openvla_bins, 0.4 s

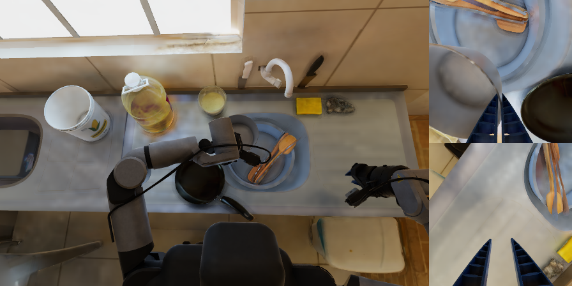R 488 124 917, -10 11 99, -67 -74 2, 30. L 60 30 999, 15 13 98, -39 92 -6, 4. Camera 1054, -7 -29 -95

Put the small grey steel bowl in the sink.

128 128 128 128 128 128 76 160 133 135 131 129 138 0
